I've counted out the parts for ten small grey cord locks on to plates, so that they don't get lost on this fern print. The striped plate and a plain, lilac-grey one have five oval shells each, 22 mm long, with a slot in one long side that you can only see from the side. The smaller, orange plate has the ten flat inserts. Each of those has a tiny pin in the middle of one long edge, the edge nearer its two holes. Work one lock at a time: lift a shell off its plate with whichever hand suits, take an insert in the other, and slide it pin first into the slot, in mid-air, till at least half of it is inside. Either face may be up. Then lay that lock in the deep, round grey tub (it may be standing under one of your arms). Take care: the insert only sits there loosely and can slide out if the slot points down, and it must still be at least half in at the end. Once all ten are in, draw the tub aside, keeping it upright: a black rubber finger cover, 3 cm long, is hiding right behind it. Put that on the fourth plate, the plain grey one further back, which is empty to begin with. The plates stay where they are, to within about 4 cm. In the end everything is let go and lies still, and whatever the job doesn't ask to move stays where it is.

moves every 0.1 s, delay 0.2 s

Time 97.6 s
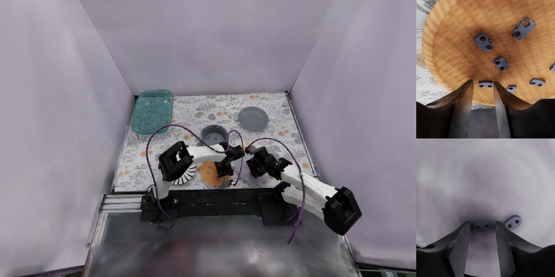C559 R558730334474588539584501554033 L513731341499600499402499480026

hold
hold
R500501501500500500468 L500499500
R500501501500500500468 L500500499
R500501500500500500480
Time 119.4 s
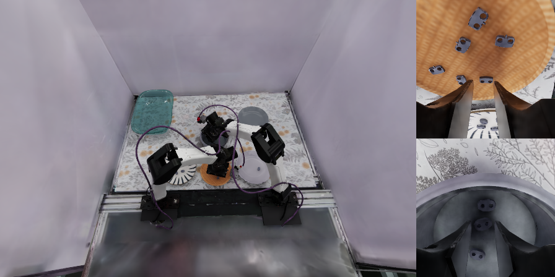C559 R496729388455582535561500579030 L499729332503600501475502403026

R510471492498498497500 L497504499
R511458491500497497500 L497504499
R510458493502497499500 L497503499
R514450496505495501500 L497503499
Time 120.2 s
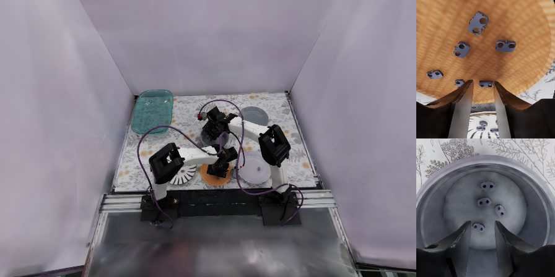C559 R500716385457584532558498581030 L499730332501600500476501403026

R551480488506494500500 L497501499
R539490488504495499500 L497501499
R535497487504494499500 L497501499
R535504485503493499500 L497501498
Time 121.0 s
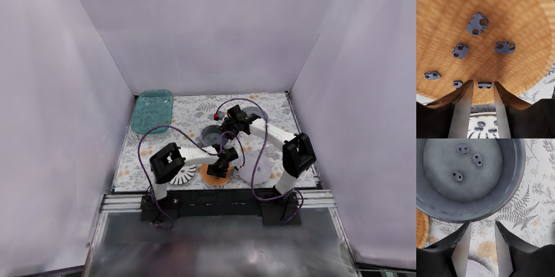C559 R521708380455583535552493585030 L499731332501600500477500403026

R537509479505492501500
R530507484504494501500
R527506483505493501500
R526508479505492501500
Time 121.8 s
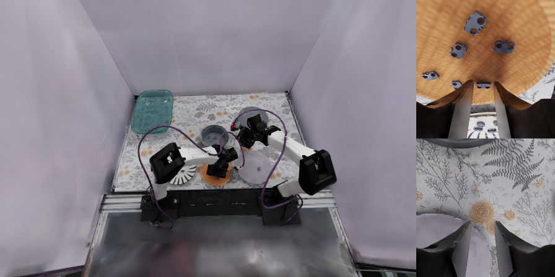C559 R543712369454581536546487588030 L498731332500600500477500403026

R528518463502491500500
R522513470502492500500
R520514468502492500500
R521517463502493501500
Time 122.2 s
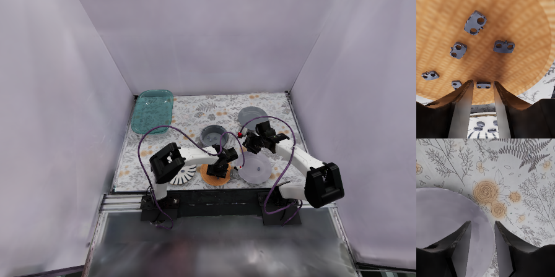C559 R551714362453580537542484589030 L498731332500600500477500403026

R525522457501494501500
R518517465500495501500
R513518470498496501500
R510521472496497501500
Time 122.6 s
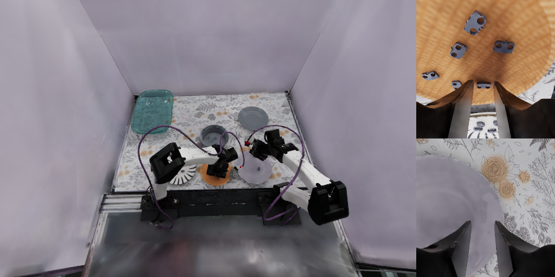C559 R559716354451578540539479589030 L498731332500600500477500403026

R512525470494499500500
R511522472495500500500
R506518478495499501500
R503519480492499501500
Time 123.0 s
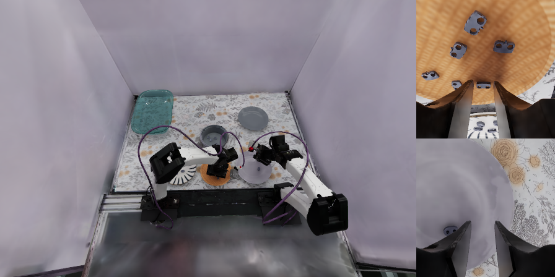C559 R563718349452578540539478589030 L498731332500600500477500403026

R499520481489499500500
R498521480488499500500
R497521481487499500500
R498519482488499500500
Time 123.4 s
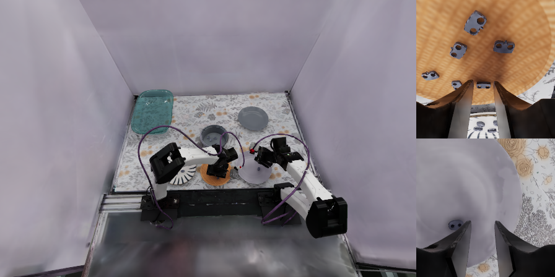C559 R564721347453579538539481590030 L498731332500600500477500403026

R497518482487500500500
R497515484489500500500
R498510486492500500500
R499507489495501500500
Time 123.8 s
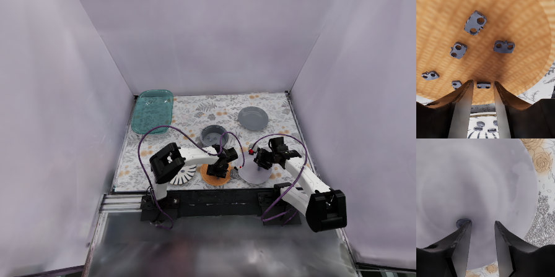C559 R564724344453583530539488591030 L498731332500600500477500403026

R499505491496501500500
R499505492497501500500
R500505492497501500500
R500505493497501500500
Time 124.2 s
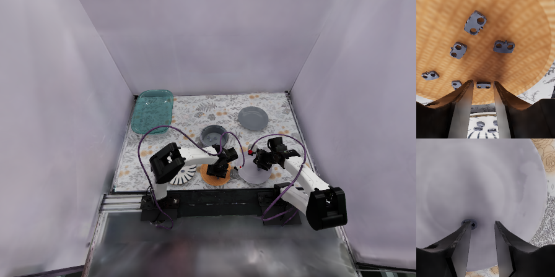C559 R564725343453584528538491592030 L498731332500600500477500403026

R501505493
R501505493
R501505494
R501505495
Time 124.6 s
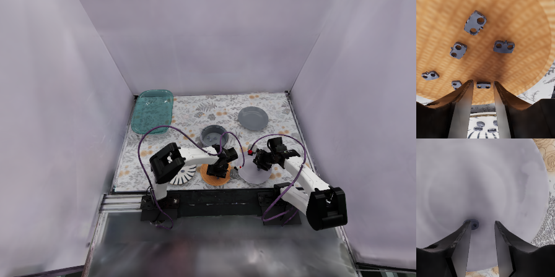C559 R563725342453584527539492592030 L498731332500600500477500403026

R500504496
R500502498
hold
hold
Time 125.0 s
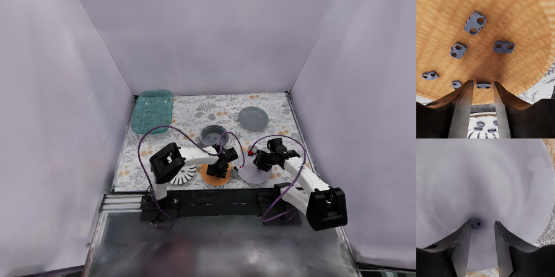C559 R564726341453585526539493592030 L498731332500600500477500403026

hold
R497500498499500501500 L499500500
R493500496498500502500 L497501500499500501500
R493500496 L497501500
R496502496497501501500 L498501500
R499503497497501501500 L499501500
R500506497495501500500 L499502500
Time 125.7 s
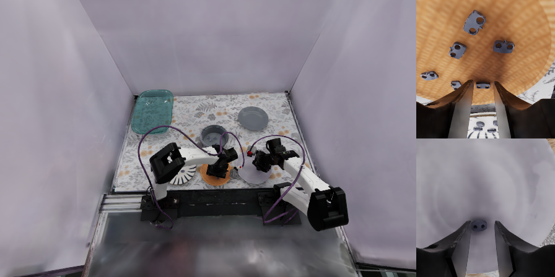C559 R562727340453585524539495592030 L498731332500600500477500403026

R501508496494501499500
R501510495493501499500
R501507497495501499500
R501504499497501500500
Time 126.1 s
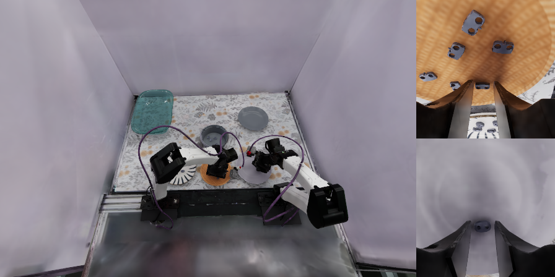C559 R562728339453586522540498592030 L498731331499600499477499403026

R501502500
hold
hold
R500501501499500500471 L500501500
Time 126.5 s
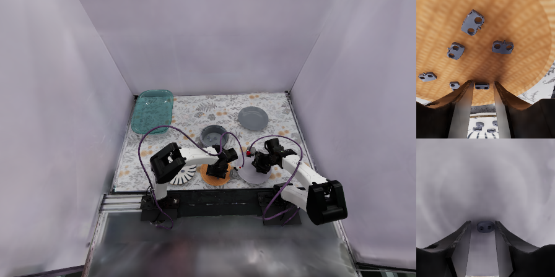C559 R562730338454587518540502592030 L498732331499600499477499403026

R500501500499500500471
R500501501499500500481 L500501500500500501474
R500501501499500500481 L499501500500500501474
R500501501499500500481 L500501500500500501484
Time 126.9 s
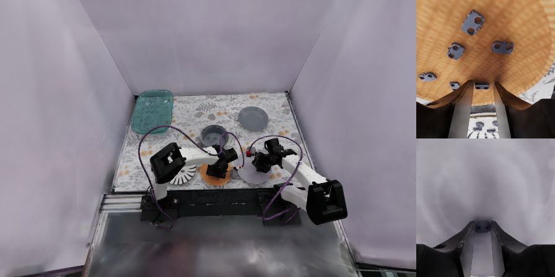C559 R562730338454587518540502592020 L498732331499600499477499403021

L501501500500500501486
R498492502494504502490 L502492501501500496486
R497483503489509503490 L504483502502499492486
R493477505483513505490 L506475504504499487490
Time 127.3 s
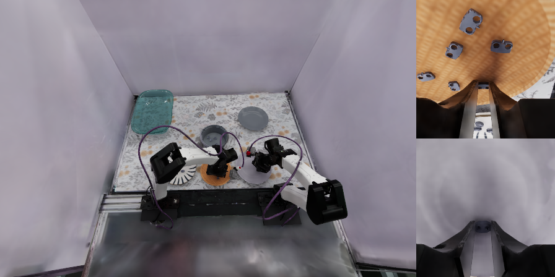C559 R562730338454587518540502592020 L498732331499600499477499403015

R490473508481516506490 L508466505505498484490
R486474510480518508490 L513461508506498479490
R485477508479519508490 L517461509506498477490
R484478507478520508490 L516465508505498477490
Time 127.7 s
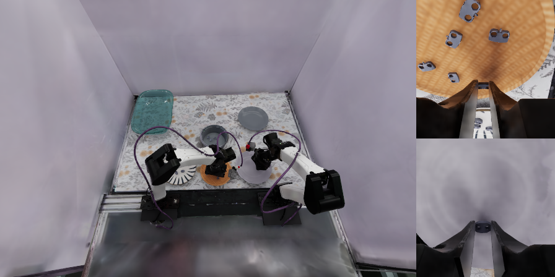C559 R561726339455589509550517585020 L497728331504600502478503403015

R483477508478520509490 L517467508505498478490
R482476509478521509490 L519467508505498477490
R482477509478521509490 L520466509505498476490
R481477509478521509490 L521465509505498476490
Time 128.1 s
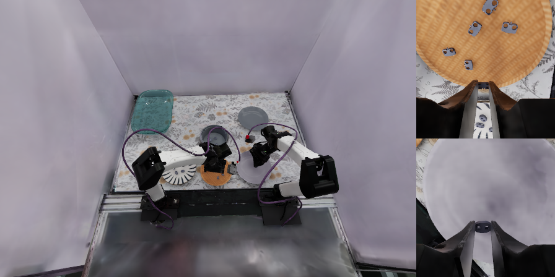C559 R558722341452588498563535570020 L499720333520598508481511402015

R481477510478520509490 L522464509506498475490
R481477511477520509490 L523463509506498475490
R481477511477520509490 L522463509506498475490
R481477510477521509490 L523461510506498474490
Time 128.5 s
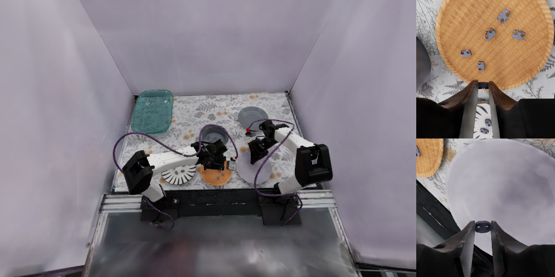C559 R553719344447584490572551548020 L502713335535593513485519403015

R481477510477521509490 L523461510506498474490
R480476511477521510490 L523460510506498474490
R480476513477521510490 L523458510505497473490
R480476513477521510490 L523457510505497473490
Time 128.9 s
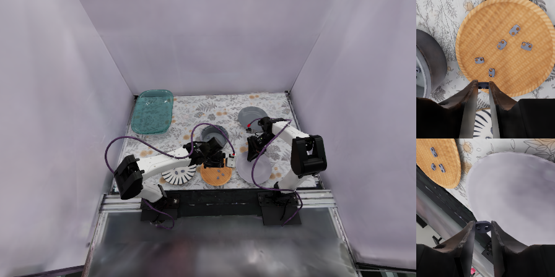C559 R549716347441579483576561522020 L505707337550585518489527404015

R480476513477521509490 L523456510505497472490
R480475513477521509490 L523455510506498472490
R480475514477521509490 L523455510506498472490
R481475515477521510490 L523453510506498472490
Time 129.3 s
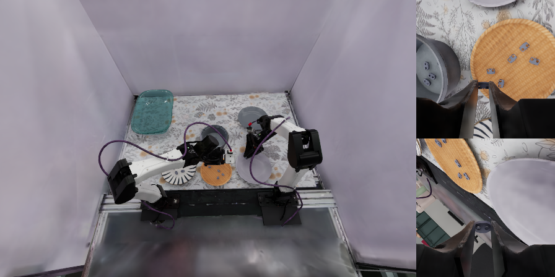C559 R544713349434572478575566494020 L508701340562575523496532405015

R481475516476521510490 L523451510506498472490
R481474516476522510490 L523450511507498471490
R481473517477522510490 L522450511507498471490
R481473517477522510490 L522449512507498471490
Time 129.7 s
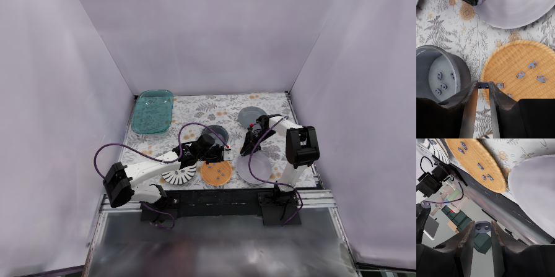C559 R539710351427564476568565466020 L512695342573562527504536407015

R481474518478521510490 L522447512507498471490
R481476517477521510490 L522448513507498472490
R481477515477521510490 L521450513507499473490
R481477511476520510490 L520453513507499474490
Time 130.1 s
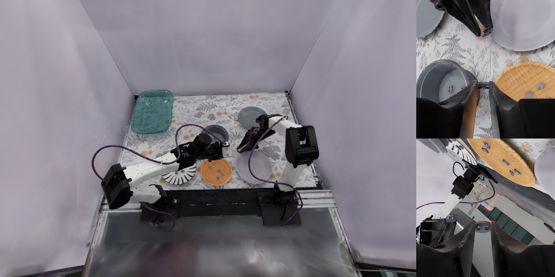C559 R534705355420556479556558441020 L516689345582548532512539409015

R481474511477520510490 L519456513507500476490
R480470510481518510490 L517465512505500481490
R481468509486515510490 L515472511503500485490
R485472507491511509490 L511476508503501488490
